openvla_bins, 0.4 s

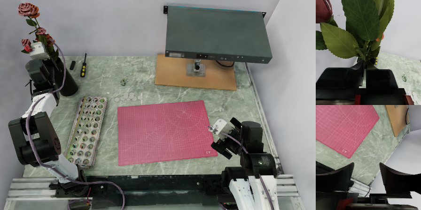R 295 134 874, -17 -23 96, 60 -80 -8, 86. L -472 -198 942, -27 -79 55, 96 -26 10, 4. Camera 949, 1 -52 -85

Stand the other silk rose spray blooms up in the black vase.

128 128 128 128 128 128 255 128 128 128 128 128 128 56
